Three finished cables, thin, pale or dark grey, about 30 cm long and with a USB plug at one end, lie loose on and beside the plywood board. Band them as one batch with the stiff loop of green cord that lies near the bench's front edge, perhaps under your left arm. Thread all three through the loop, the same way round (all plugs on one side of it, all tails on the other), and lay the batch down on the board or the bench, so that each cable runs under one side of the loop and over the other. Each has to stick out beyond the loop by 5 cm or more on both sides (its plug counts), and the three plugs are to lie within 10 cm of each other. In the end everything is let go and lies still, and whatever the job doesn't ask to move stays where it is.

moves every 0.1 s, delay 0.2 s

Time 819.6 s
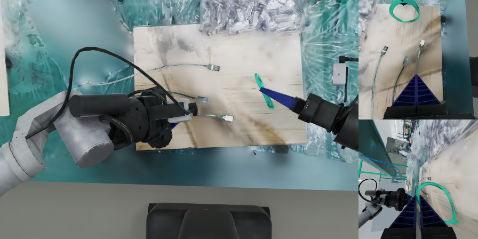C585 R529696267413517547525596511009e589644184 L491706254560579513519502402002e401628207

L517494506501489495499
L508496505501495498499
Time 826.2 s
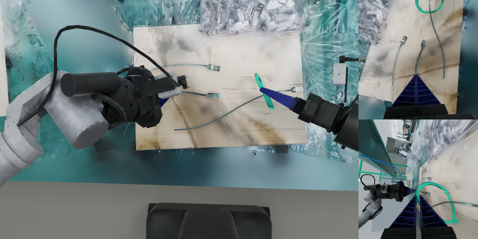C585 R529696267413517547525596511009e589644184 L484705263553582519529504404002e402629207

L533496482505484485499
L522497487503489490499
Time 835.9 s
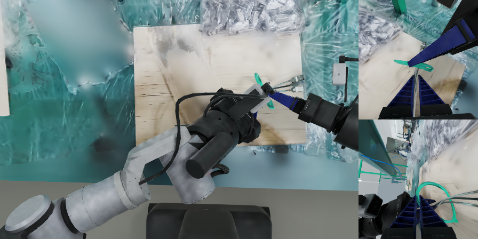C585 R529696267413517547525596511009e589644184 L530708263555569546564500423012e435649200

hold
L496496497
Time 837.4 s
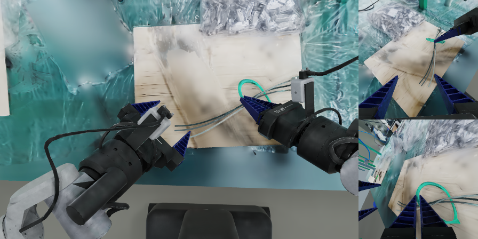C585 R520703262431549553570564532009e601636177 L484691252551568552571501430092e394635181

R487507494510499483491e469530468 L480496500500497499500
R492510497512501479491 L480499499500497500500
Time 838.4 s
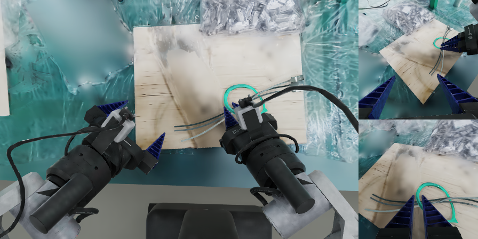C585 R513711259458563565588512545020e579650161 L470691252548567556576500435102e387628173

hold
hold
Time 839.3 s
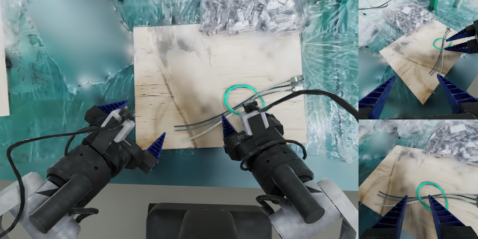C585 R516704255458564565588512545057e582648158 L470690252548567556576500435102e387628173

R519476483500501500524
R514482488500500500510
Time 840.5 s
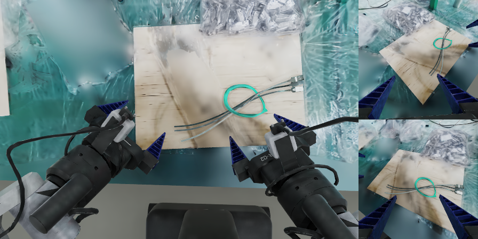C585 R524691247458563565588512545102e591641149 L470690252548567556576500435102e387628173

hold
hold
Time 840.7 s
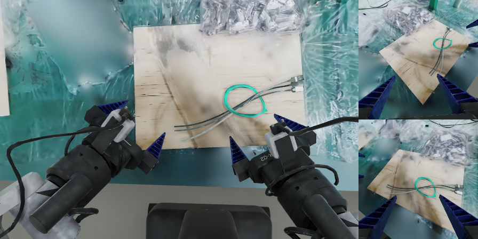C585 R524691247458563565589512545102e591641149 L470690252548567556576500435102e387628173

hold
hold
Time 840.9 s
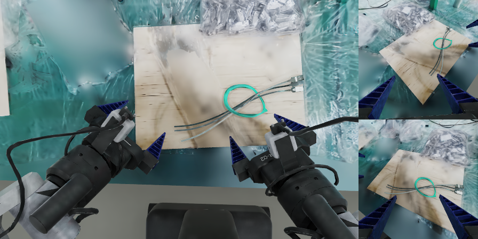C585 R524691247458563565589512545102e591641149 L470690252548567556576500435102e387628173

hold
hold
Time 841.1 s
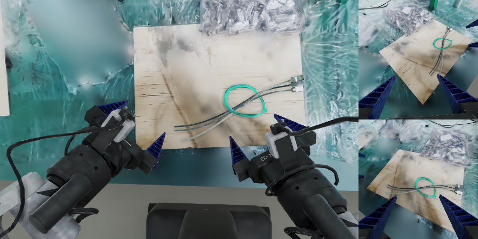C585 R524691247458563565589512545102e591641149 L470690252548567556576500435102e387628173

done
